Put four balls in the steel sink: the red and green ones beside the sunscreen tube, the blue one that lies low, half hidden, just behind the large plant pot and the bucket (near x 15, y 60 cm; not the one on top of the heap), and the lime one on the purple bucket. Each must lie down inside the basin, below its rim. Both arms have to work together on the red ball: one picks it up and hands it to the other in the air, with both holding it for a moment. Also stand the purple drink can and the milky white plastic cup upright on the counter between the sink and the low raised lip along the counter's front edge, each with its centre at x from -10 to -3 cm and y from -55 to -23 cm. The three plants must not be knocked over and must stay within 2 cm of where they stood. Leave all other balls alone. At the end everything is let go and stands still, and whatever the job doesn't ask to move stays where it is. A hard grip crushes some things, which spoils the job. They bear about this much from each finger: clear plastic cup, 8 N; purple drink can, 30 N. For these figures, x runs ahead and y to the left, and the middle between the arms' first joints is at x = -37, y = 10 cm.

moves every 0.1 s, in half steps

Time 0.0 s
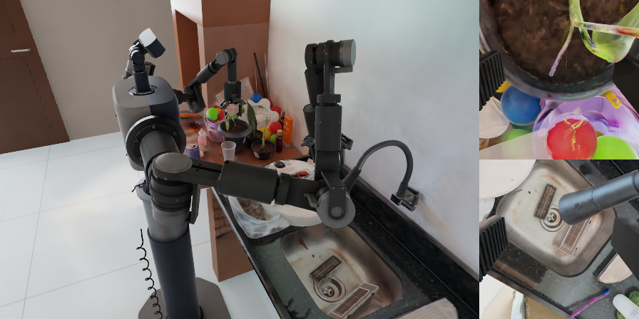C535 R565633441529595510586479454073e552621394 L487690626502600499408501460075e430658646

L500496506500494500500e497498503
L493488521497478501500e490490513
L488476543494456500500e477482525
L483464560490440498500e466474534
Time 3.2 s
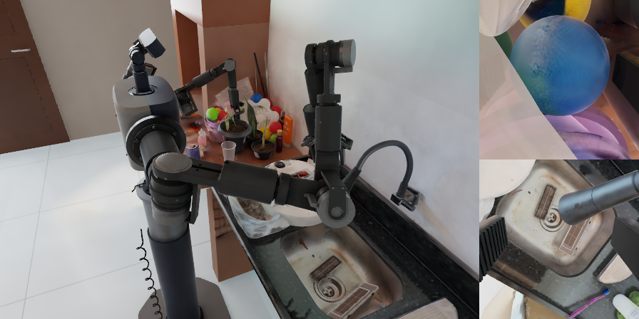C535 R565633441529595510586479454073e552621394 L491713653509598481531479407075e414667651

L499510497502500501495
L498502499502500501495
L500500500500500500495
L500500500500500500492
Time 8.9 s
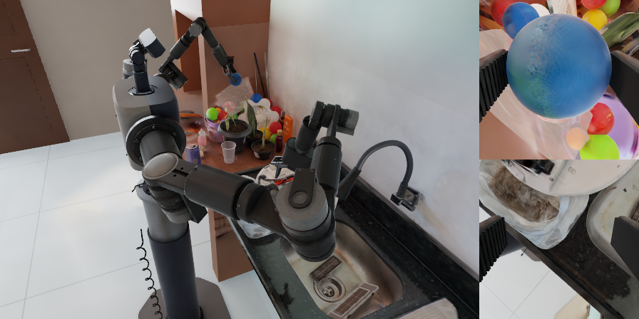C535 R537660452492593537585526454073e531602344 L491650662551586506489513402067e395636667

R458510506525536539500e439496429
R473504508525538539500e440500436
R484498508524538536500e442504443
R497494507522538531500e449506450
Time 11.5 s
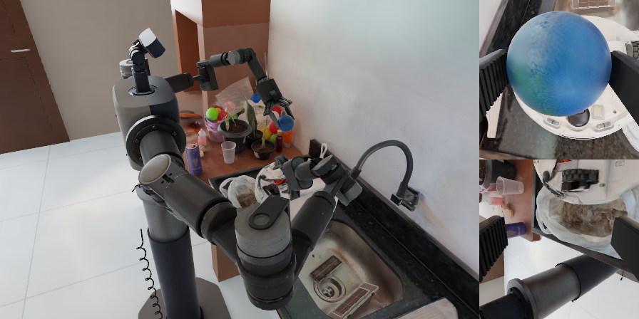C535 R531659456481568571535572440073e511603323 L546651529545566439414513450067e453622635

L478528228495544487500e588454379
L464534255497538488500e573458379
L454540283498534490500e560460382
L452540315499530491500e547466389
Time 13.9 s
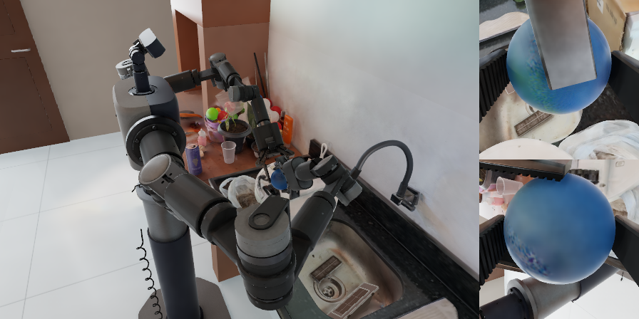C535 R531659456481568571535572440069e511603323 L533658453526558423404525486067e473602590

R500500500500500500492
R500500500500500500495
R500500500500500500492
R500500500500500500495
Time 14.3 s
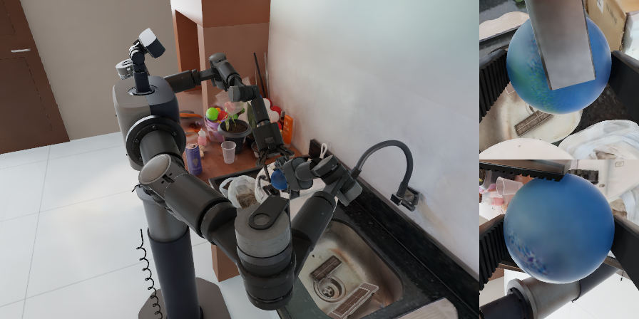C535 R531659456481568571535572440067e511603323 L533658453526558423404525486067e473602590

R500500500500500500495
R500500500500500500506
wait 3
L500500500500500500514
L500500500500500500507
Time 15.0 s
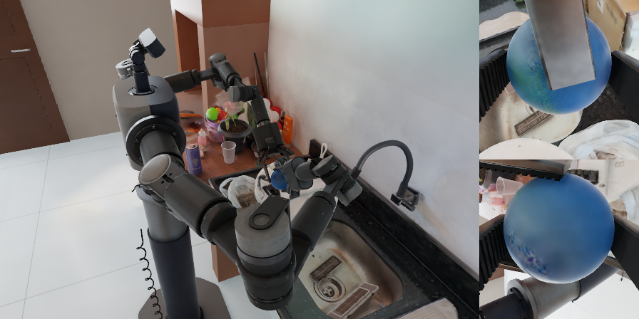C535 R531659456481568571535572440067e511603323 L533658453526558423404525486069e473602590

L500500500500500500506
hold
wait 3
L498494510
L495486517
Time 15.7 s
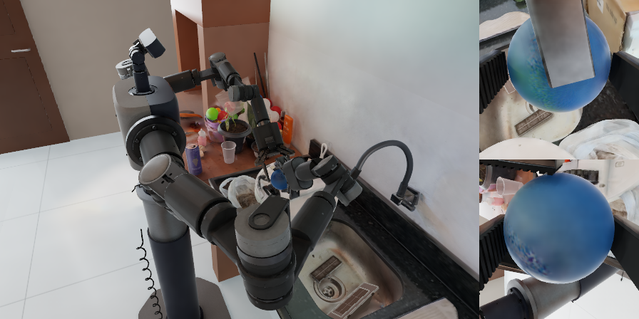C535 R531659456481568571535572440067e511603323 L533658454526558423404525486072e473602591

L495482522
L493482521
L496490514
L500498506
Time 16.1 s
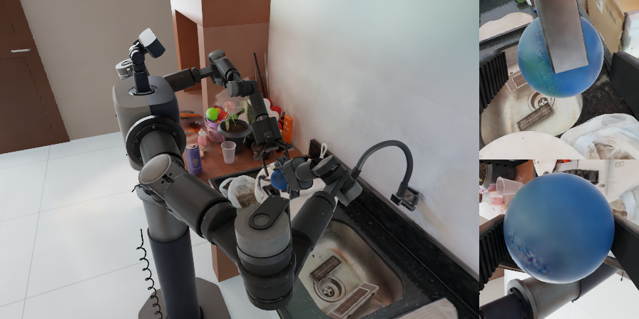C535 R531659456481568571535572440067e511603323 L532655457526557423404525486072e472600595

hold
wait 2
L501498507499498502500e500500506
L507494531499492508500e496504524
L513490566498486514500e491512548
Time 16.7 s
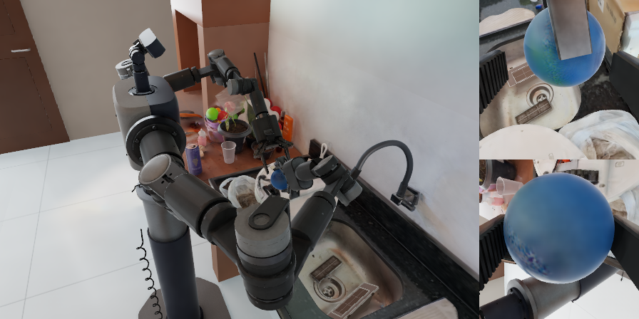C535 R531659456481568571535572440067e511603323 L532654460527558423404523484072e471600597

L520486602498480521500e482520573
L521486635497474527500e474528593
L520486665498466532500e461534609
L514488695496460535500e447542621
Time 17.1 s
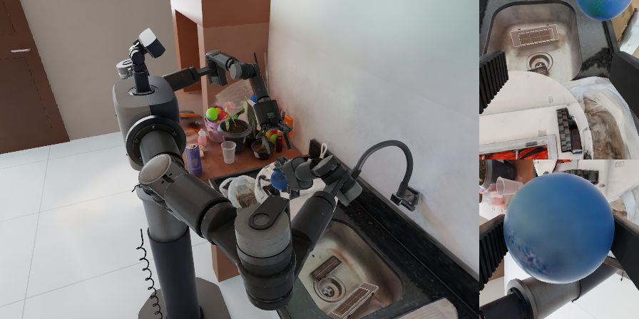C535 R531659456481568571535572440067e511603323 L535652491529564429407500462072e464606618

L505494719498456536500e430548629
L492502742499450539500e414552631
L472510757499446539500e396556630
L453520771500442537500e379556623
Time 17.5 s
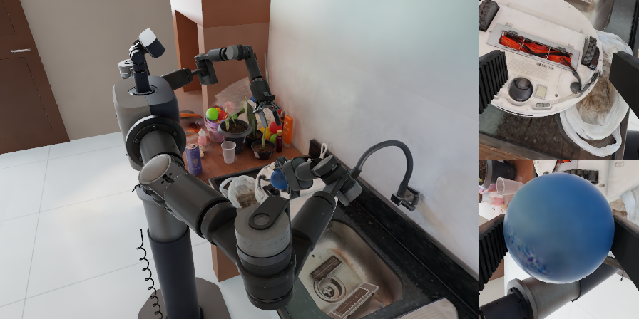C535 R531659456481568571535572440067e511603323 L532653534532572439427478435072e449615640

L432526775502438536500e366556613
L407532773504434536500e356552595
L385534764507432535500e349546580
L366534747508434532500e350538563
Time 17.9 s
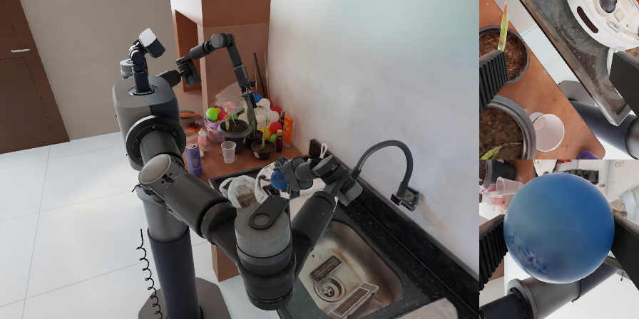C535 R531659456481568571535572440067e511603323 L509661597535585461479467408072e418626661

L353528727509436530500e350532547
L346524700510438528500e361522532
L349518669511442524500e372516520
L359512638510450522500e389510512
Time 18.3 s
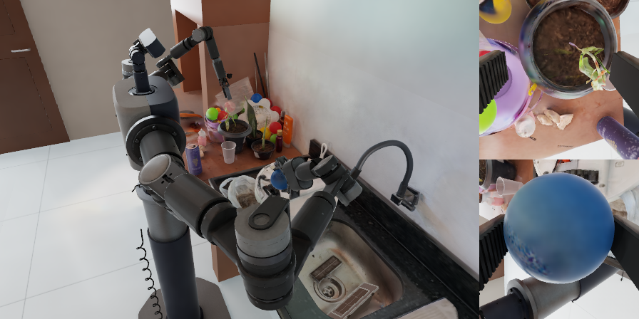C535 R531659456481568571535572440067e511603323 L478666636529594483526475407072e391631668

L380506606508458516500e409506505
L408502574506468511500e433504500
L445502542504482506500e460504498
L480502516501494503500e485502500
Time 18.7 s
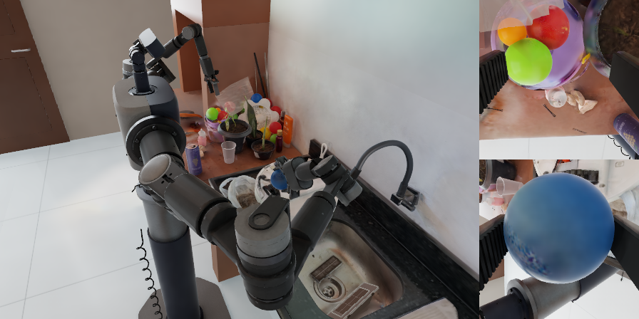C535 R531659456481568571535572440067e511603323 L462666649524597491545481413072e379632668

L495500502
hold
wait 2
R513518501496504500500e508496506
R549568503486516503500e529486525
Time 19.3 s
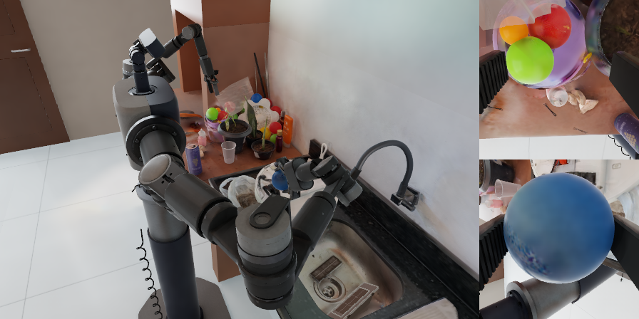C535 R534662456483569570532571438067e513602325 L462666649524597492546481413072e379632668

R590632499471528503500e555476549
R618692482458534502500e579470576
R634730461451534492500e594470602
R641746433447532482500e599474626
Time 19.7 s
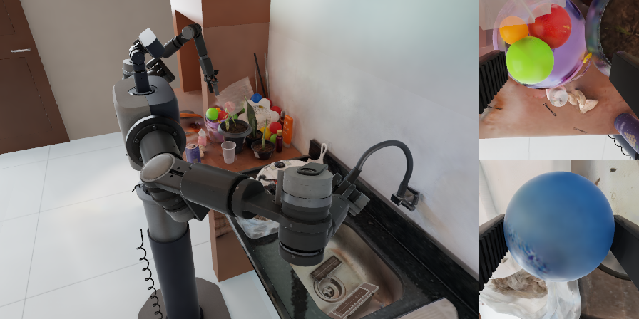C535 R562702450504587549514548413067e527597341 L462666649524597492546481413072e379632668

R642732416448522474500e598484643
R637700417454508465500e588498656
R627660436462494462500e574508659
R608618465471480466500e558516650
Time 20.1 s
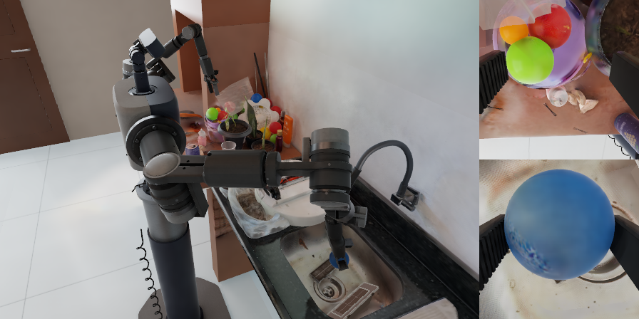C535 R591740435530593522517517403067e544596370 L462666649524597492546481413072e379632668

R583582494479474472500e540520632
R557554509487478479500e525518601
R527530513494484489500e512512564
R508512508497492497500e504506526
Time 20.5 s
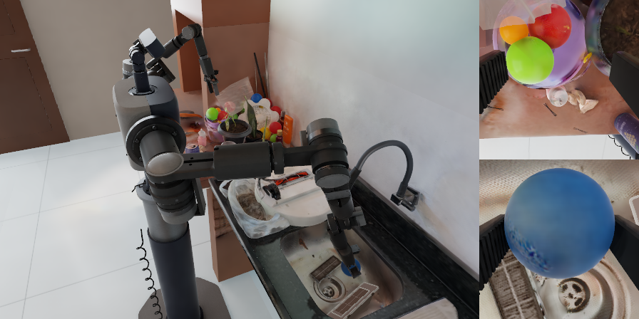C535 R602749436539590519531507405067e549599388 L462666649524597492546481413072e379632668

R499504502
hold
hold
hold
L494554508507504514500e509508499
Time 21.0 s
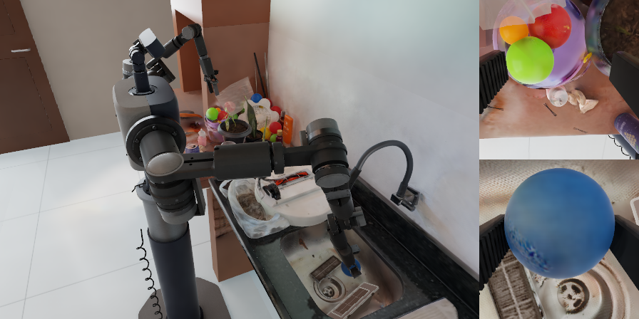C535 R602749436539590519531507405067e549600389 L461668650522597493546483413072e379632668

L474648521519516538500e528522496
L461670516517520546500e533528494
L473594502506510526500e519518497
L493522497501502507500
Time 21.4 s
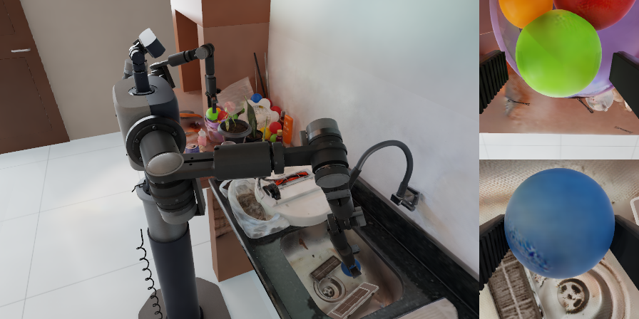C535 R602749436539590519531507405067e549600389 L456691652500600500539500408072e383636668

hold
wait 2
L502510501
L504520502499500497500
R500510500 L500522500
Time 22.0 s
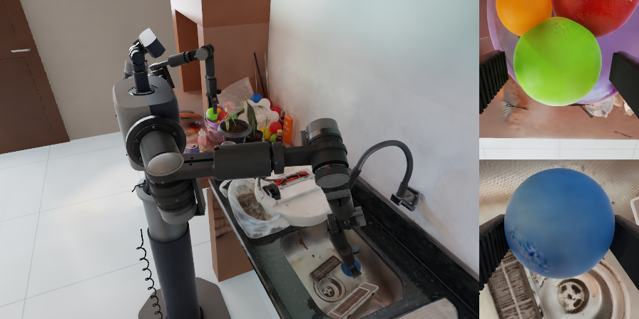C535 R602750436539590519531507405067e549600389 L457693652502600500540500408072e383636667

R500522500 L496520498
R498528499 L498518499
R498526499 L498518499e502520496
R497516501 L498512499e503520497
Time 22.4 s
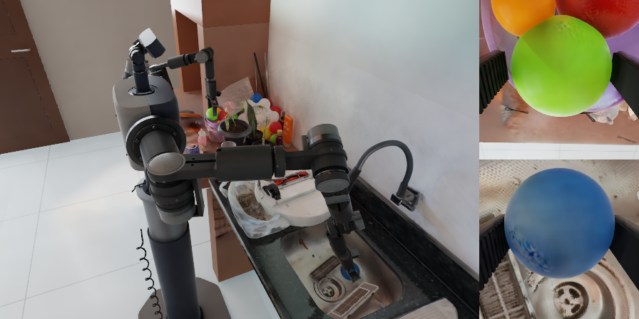C535 R602755435539590519531506405067e550604390 L457697653502600501540500408072e382638667

R497512501 L500512496
R499512502 L500514500
R500508500500500500514 L498510499499502502495
R500504500500500500508 L498504499499500502495
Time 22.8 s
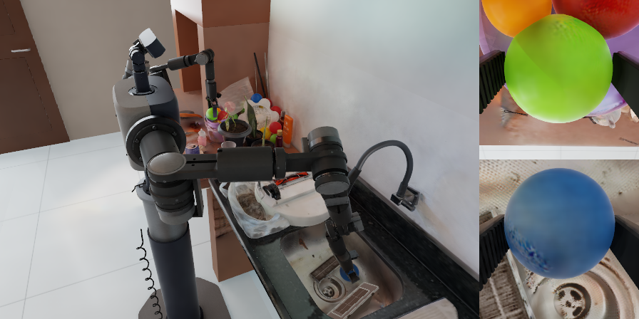C535 R602756435539590519531507405069e550606390 L457698653501600501539500408071e382640667

R500502500500500500507 L500500500500500500495
L500500500500500500492
L500500500500500500492
L500500500500500500492
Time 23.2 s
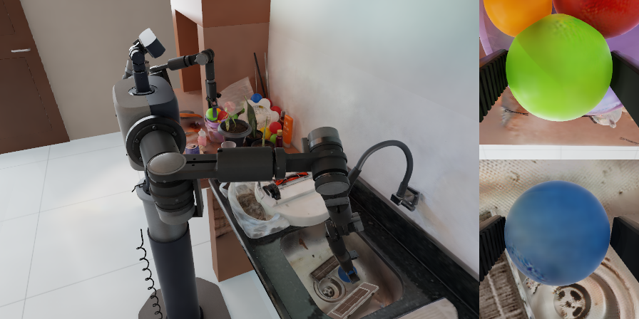C535 R602757435539590519531507405072e550606390 L457698653501600501539500408067e382640667

L500500500500500500492
L500500500500500500495
L500500500500500500506
hold
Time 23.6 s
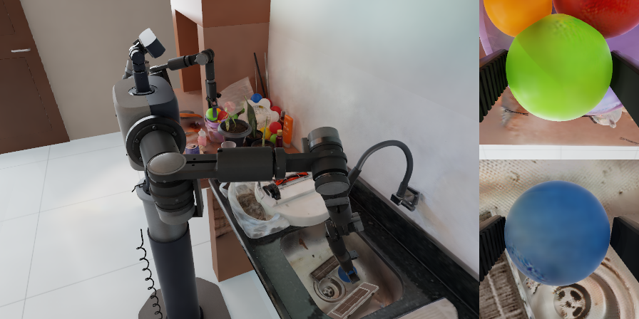C535 R602757435539590519531507405072e550606390 L457698653501600501539500408066e382640667

hold
R500488500 L500488500
R500476500 L500476500
R502470501 L502472501
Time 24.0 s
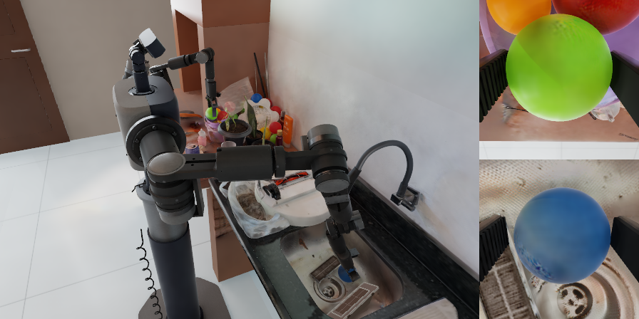C535 R602754436539590519531507405072e550604390 L456697652501600500539500408066e382639667

R503470499 L502470501e513506499
R503470499 L502470501e516508498
R502470501 L503472497
R500482500 L503484499
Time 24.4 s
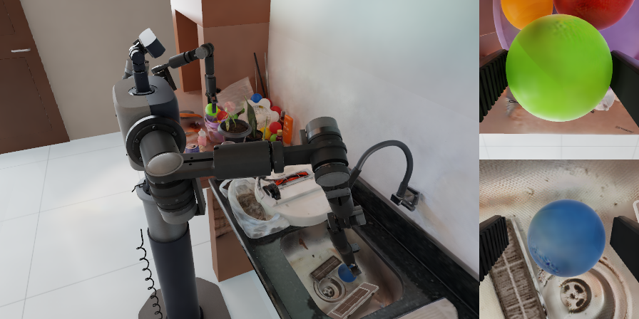C535 R602748437539590520531507405072e549599389 L456691652501600500539500408066e385640667

R502492501 L504494500
hold
hold
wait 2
L515464491495500487500e488486503
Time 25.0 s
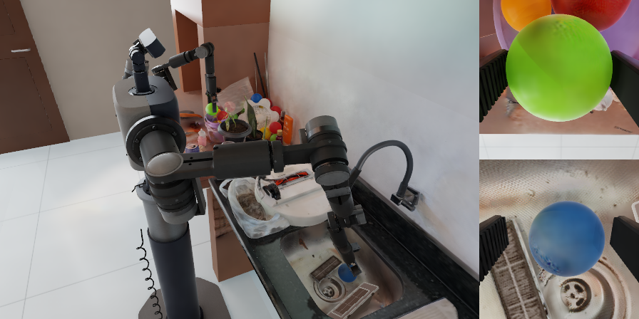C535 R602748437539590520531507405072e549598389 L457689652502600499539498408066e384638667

L546382467485500459500e462460508
L560312451478502439500e442444510
L540330461483502447500e448454504
L514416488495500476500e473480502
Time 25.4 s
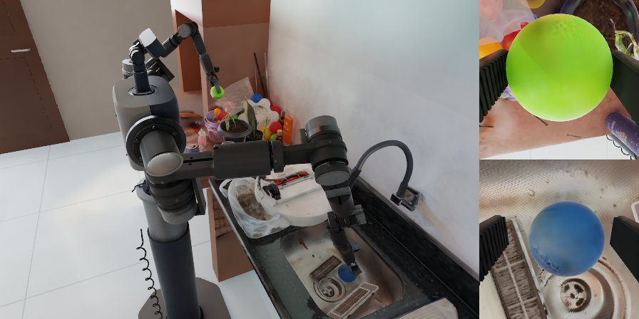C535 R602748437539590520531507405072e549598389 L466661643534593487533475409066e377631668

L502480501
hold
hold
hold
R493496497501502503500e498498490
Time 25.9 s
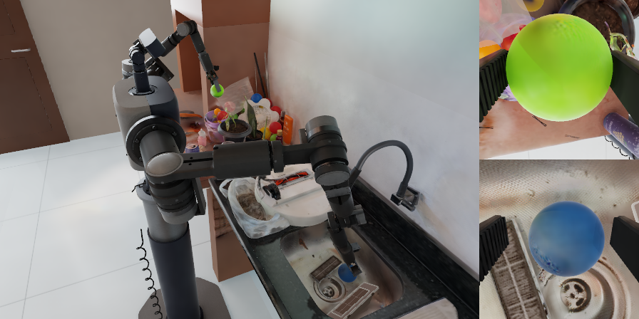C535 R602748437539590520531507405072e548598387 L466659643535593486532474409066e376630668

R473484491503510508500e493492460
R448466489507518518500e483488421
R418438504514522528500e470486385
R393404527525520534500e452486361
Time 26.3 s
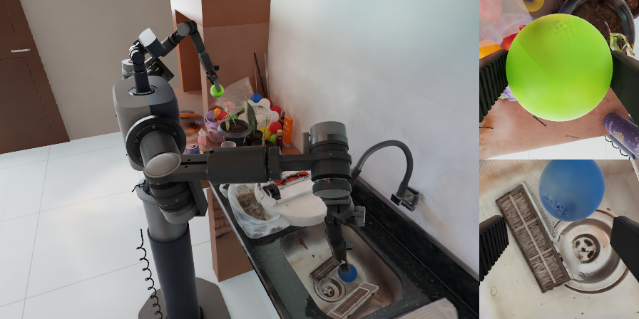C535 R587739436526594521518517403072e543596371 L466659643535593486532474409066e376630668

R375362560535508536500e436492347
R363320579543498538500e420504345
R358280586550484532500e409514351
R361256572554472521500e402524366
